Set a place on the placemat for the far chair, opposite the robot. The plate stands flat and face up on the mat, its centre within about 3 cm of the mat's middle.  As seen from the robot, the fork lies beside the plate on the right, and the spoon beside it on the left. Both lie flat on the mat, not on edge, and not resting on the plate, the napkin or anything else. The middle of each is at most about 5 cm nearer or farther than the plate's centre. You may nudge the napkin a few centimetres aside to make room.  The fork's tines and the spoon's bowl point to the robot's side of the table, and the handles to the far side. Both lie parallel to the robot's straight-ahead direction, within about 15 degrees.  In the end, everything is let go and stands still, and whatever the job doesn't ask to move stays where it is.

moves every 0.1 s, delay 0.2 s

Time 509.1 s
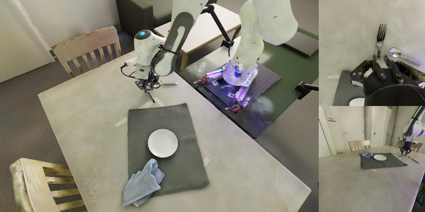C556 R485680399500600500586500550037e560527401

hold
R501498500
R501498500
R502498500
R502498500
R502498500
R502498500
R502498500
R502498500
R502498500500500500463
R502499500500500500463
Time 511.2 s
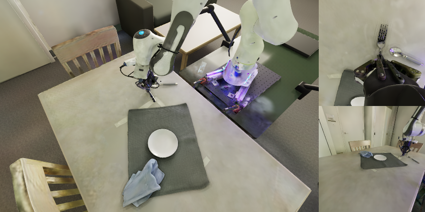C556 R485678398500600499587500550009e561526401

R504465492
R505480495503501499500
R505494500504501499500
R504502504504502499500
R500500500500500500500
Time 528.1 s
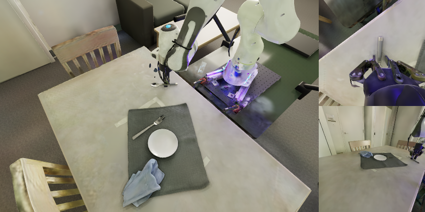C556 R511680412500600500509500400039e570520399

hold
R500498500
R501498500
R501498500
R501498500
R501498499
R501498499
R501498499
R501498499
R501498499500500500461
R501498499500500500461
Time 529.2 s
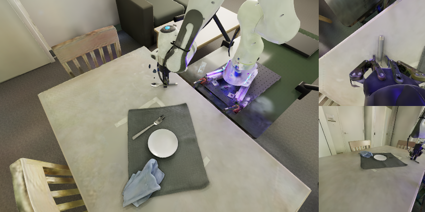C556 R510681412500600500509500400039e568521399

R501498499500500500464
R502499500500500500474
R502499500500500500484
R503499500500500499489
R502495500500500499489
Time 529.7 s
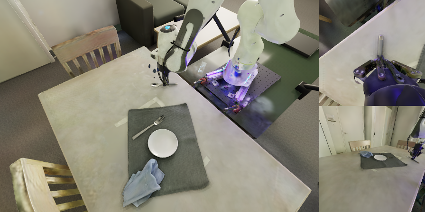C556 R510681412500600500509500400011e569521399

R502490500500500500489
R502478498
R503466495
R505458488
R507453481
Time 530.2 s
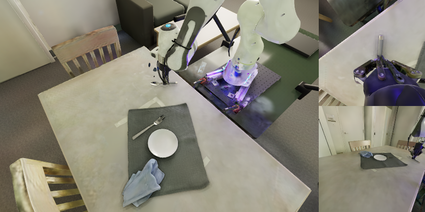C556 R509678413499600501510501400011e571519400

R509465483
R509479488
R509491495
R506499500501501497490
R504501502502501497490
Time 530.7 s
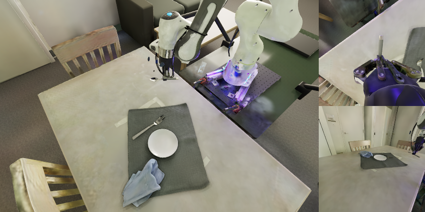C556 R510665408498600499510499401011e583511405

R502502501502501497490
hold
hold
R497501501
R497500502
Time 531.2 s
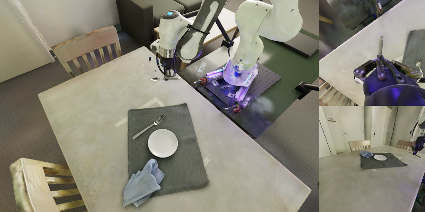C556 R512665408500600499510499400011e584511406

R497501502
R498501502
R498501501
hold
hold
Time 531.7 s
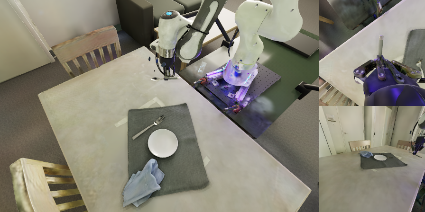C556 R511665408500600500509500400011e584511406

hold
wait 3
R501500497500498500490
R501500496500496500490
R502500488500488500490
R503500481499481500490
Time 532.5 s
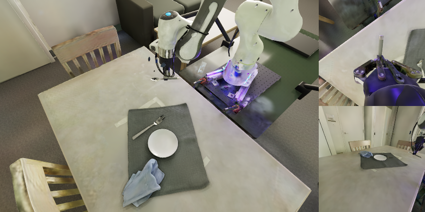C556 R511665408500600500510500400011e584511405

R505501469499470500490
R505500460499461501490
R506500454499454501490
R505499452499451501490
R505499452498450501490
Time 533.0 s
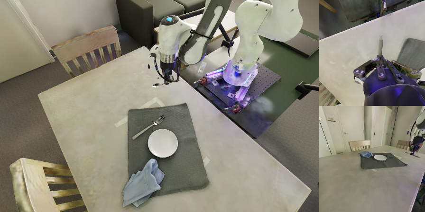C556 R512666399501600501539501408011e584511404

R504499453498449501490
R503499453499449501490
R503499454499449501490
R503500454499449500490
R503501454499449500490
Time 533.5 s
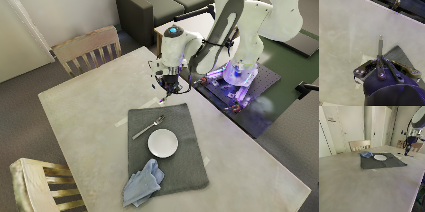C556 R516666380501600500586500448011e585512400

R502501454500449500490
R501502455500449501490
R501502455499449500490
R501502454499449500490
R500501454499449500490
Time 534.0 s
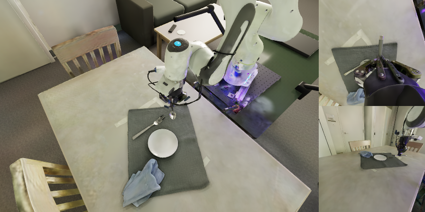C556 R519666362500600501600500510011e585513395

R499501454499449500490
R498501454499449500490
R498501454499449500490
R498501453499449500490
R498501452499449500490
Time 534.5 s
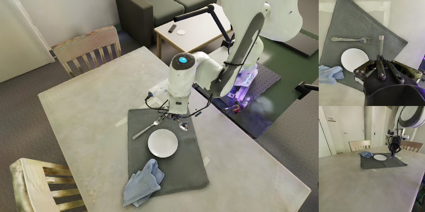C556 R521667344500600501574499568011e583516390

R498500451499449499490
R499500451498449499490
R498500450498449499490
R498500450498449499490
R498501450498450499490
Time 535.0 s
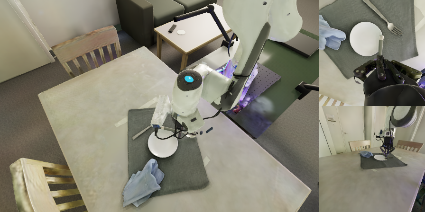C556 R524667326500600502519498598011e580519385

R499502450498450499490
R498504457498454499490
R497507463499458499490
R496512470499468499490
R496516475498477499490e472521498
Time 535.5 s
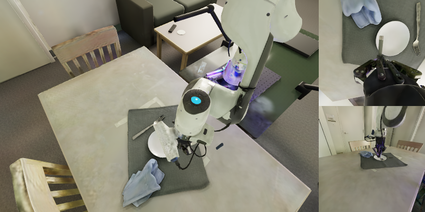C556 R526668309499600502459498591011e576525380

R496519480498486498490e471521500
R496521485497491498490
R495518489497496498490
R496515489497498499490
R498511488496498499490e481513505
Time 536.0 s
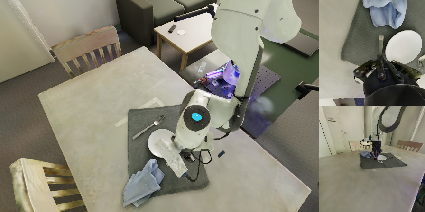C556 R526676304499600503439497579011e569531377

R498507488496498500490e482511507
R497503489496499500490
R497500490496500499490
R498499491496500499490
R500499491496500499490
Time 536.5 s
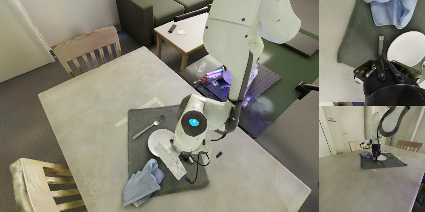C556 R526680303499600504437497578011e565535377

R500499491496500499490
R500499491496500499490
R500499492497500500490
R499499495
R500499497
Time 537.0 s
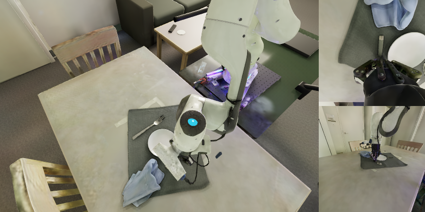C556 R525680302500600502437499578011e564535378

R500499498
hold
hold
hold
hold
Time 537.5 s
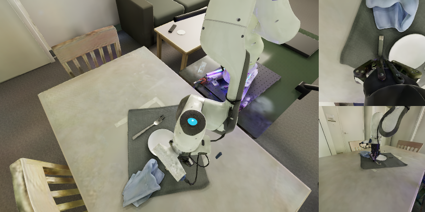C556 R525680301500600500437500578011e563536378

R500499501500500500514
R500500501500500500514
R500499501500500500514
R500500501500500500506
hold
hold
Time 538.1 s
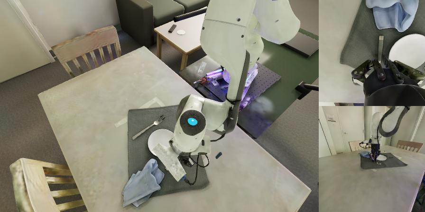C556 R525680301500600500437500578025e563535378

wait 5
R500493501
R501486501
R502469503
R505453506
R516440520501500499522e524459535
R527433535502500499522e536449544
R536437548502500498538
R540444558503500499528
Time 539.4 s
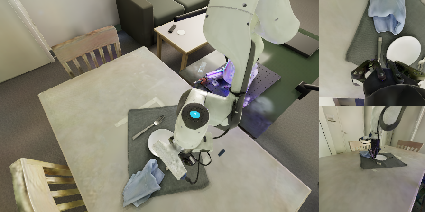C556 R525670300499600498438501578033e566530383

R540454558503499499532
R538461555504498499523
R533468547503498500522
R528472540503499500513
R520480529502499500509
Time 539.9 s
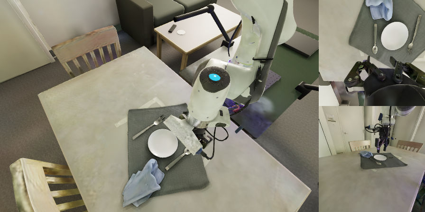C556 R536652314500600498438502579077e581515396

R513487521
R509493514
R507496509
R506498506501499497500
R505498504501499497500
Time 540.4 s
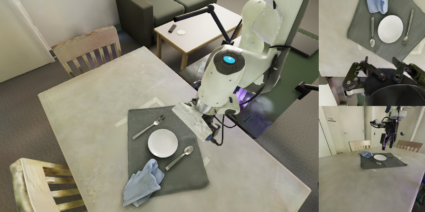C556 R540647322498600499438499579088e593509400

R504497504
R503497502
R502497501
hold
hold
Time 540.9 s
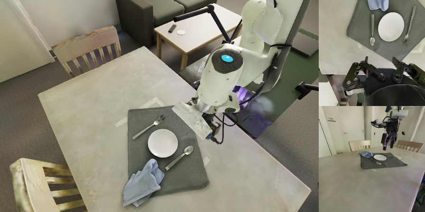C556 R542646323500600500438500578088e594509400

hold
hold
hold
hold
hold
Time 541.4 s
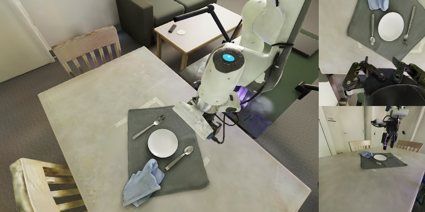C556 R542646323500600500437500578088e595509400

hold
hold
hold
hold
hold
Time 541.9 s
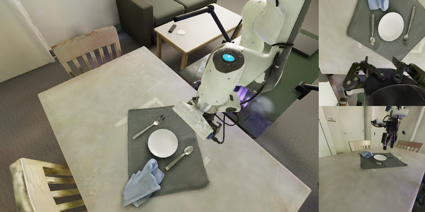C556 R542646323500600500437500578088e595509400

hold
hold
hold
hold
hold
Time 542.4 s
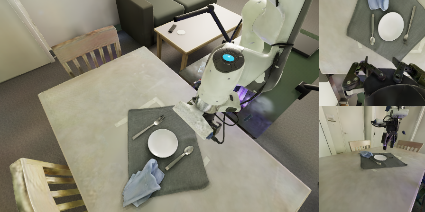C556 R542646323500600500437500578088e595509400

done
